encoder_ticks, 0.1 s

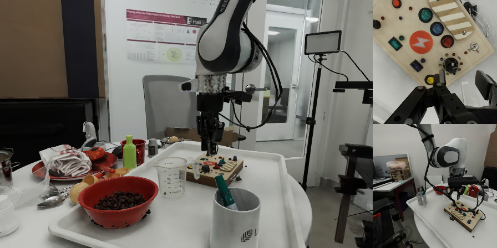R joints 1 36 -10 -122 13 157 -63, 552 -93 103, -1 0 -100, -71 71 1, 42. Camera 358 505 293, 40 -90 -18, -91 -41 2
2059,2457,1938,659,2194,3836,1332,42

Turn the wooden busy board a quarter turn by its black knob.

2047,2479,1948,681,2198,3841,1321,42
